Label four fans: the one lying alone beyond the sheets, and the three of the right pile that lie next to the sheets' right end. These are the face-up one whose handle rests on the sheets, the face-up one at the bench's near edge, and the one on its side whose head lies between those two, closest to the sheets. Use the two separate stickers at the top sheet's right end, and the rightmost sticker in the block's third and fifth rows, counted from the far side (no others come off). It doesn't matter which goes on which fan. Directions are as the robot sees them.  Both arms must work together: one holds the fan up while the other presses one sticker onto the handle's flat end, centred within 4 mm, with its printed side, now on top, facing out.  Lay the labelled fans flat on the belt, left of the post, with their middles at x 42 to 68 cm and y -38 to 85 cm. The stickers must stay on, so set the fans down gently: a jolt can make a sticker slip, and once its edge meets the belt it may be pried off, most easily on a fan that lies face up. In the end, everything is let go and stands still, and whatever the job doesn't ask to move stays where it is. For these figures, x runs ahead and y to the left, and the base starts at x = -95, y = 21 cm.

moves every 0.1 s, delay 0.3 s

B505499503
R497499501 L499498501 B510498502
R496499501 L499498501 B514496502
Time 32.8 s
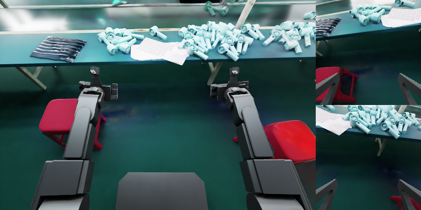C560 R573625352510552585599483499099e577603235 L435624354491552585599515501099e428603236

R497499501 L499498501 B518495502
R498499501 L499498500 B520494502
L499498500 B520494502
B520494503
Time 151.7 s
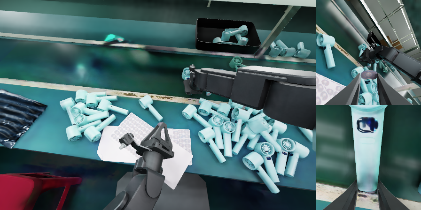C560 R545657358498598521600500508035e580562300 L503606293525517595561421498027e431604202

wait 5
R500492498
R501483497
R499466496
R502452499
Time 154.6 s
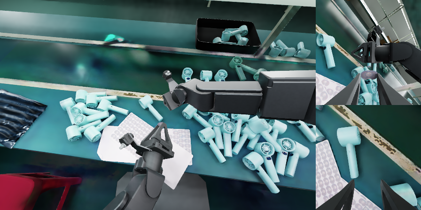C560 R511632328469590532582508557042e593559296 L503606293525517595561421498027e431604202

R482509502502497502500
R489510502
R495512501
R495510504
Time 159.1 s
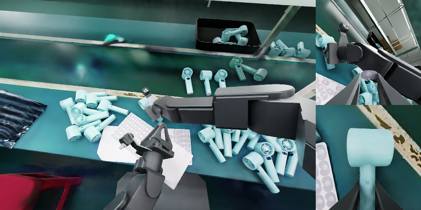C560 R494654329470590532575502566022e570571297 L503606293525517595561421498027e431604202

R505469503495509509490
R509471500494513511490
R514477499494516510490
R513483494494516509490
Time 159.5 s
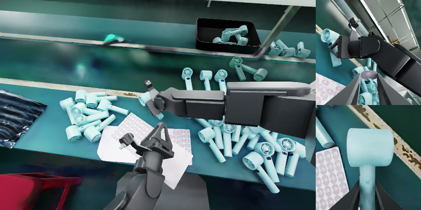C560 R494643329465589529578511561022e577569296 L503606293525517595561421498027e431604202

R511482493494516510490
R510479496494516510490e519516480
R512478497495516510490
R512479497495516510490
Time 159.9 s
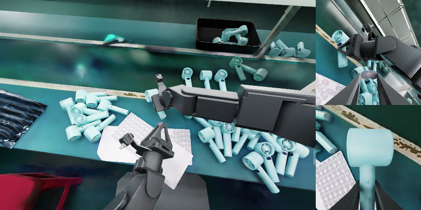C560 R500637328462588528588526540022e585572292 L503606293525517595561421498027e431604202

R513479496495516509490
R513478499495516509490
R512478498495516510490
R512480499497514509490 L504507501
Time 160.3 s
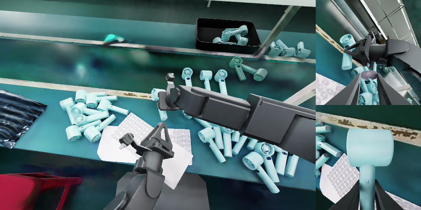C560 R503633325459587528591537518022e590577285 L503606293525517595561421498027e431604202

R510483499497511507490 L508511502
R509486501498509505490 L509514502499499501500
R507486503500507504490 L508510503
R505487501500506504490 L506506504
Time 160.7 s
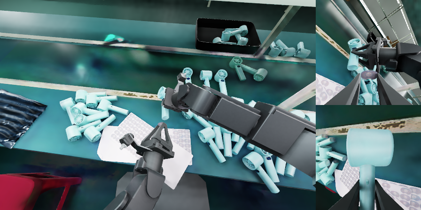C560 R508627322456585530587548491022e593583276 L504607293525517595561421498027e431604202

R504487500499506505490 L505503506
R504487500499507505490 L504501509
R504487501500507505490 L504499511
R502486501500506505490 L504500511
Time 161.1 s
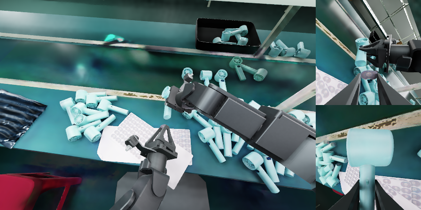C560 R511625322457585531584551480022e594586272 L506612293523519595562421501027e434605202

R499488501500503504490 L503500508
R495489502502501503490 L502499506
R494490503502500503490 L501499504
R493491502502499503490 L501498504
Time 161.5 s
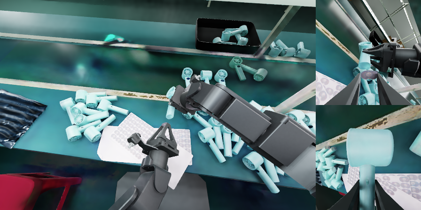C560 R515624321457584532580552470022e595588269 L507612295523519595562421501027e435606204

R494491503502499502490 L501498504
R495492502 L501498504
R496493502e497504499 L501499503
R497495503 L501500502
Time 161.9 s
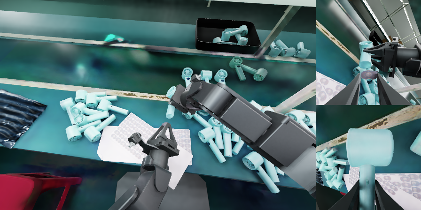C560 R514623321457584533579553469022e594588268 L507612295523519595562421500027e435606204

R498498502
R499502498
hold
R501502499
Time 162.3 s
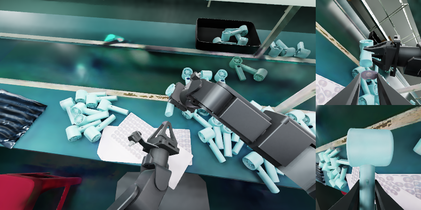C560 R513621322455583534579554471022e594589268 L508612296523518596562421500027e435606205

hold
R500502499
R500502500
hold
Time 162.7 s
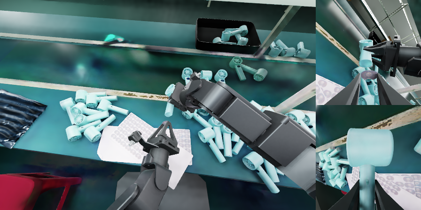C560 R513621322455583533579554471022e594589268 L508612296523518596562421500027e435606205

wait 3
L501502504
L503503507
L502502506
L501503505
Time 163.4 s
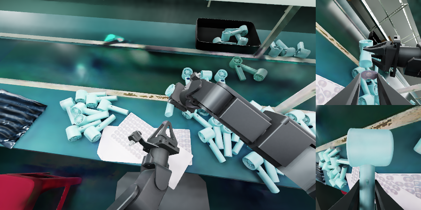C560 R513621322455583533579554471022e593589268 L508612296524518596562421500027e436606205

L500505505
L500504506
L500504506
L500505506
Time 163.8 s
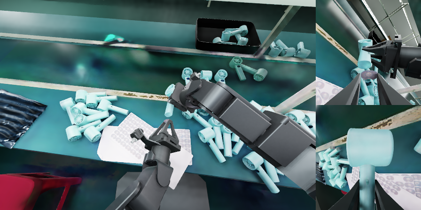C560 R513621322455583533579554471022e593589268 L509612298524518595562421500027e437607207

L499504506
L499503503
L499502501
L499502500
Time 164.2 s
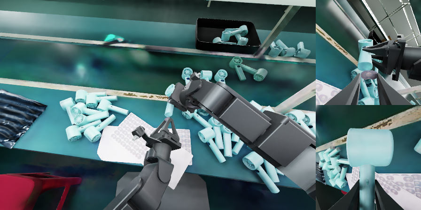C560 R513621322455583533579554471022e593589268 L510613300524518595562421499027e437607209

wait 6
L500503504
L501505508
L501505509
L501504509
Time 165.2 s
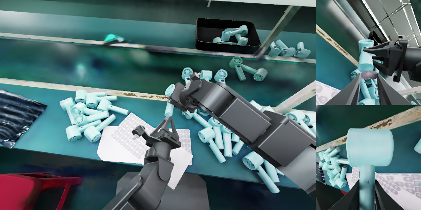C560 R513621322455583533579554471022e593589268 L510614301524518595562421500027e438607209

L501504507
L501503506
L501502505
L501501505
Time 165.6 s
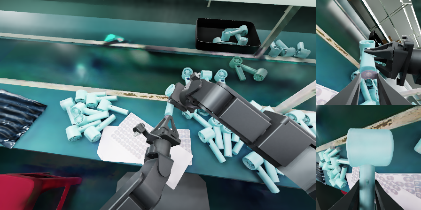C560 R513621322455583533579554471022e593589268 L510615303523518596562421500027e438608211

L501502505
L501501505
L501501505
L501501506
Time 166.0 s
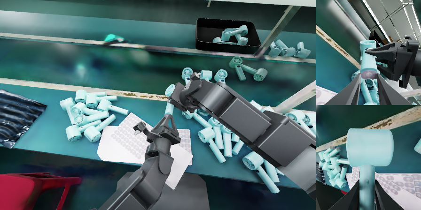C560 R513621322455583533579554471022e593589268 L510616304523518595562421500027e439608212

L501501504
L501501503
L501501502
L501500503
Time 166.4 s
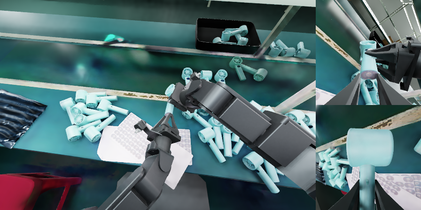C560 R513621322455583534579554471022e593589268 L510616306523518595562421500027e439608213

L501500503
L501500503
L500500502
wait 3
L500500501500500500539
L500500501500500500539
L499501500500500500526
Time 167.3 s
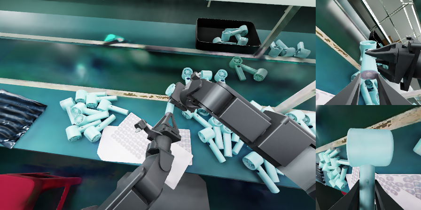C560 R513621322455583534579554470022e593589268 L510616306524518595562421500027e439608213

L500503497499500500507
L500503497
L500503497
L500501498
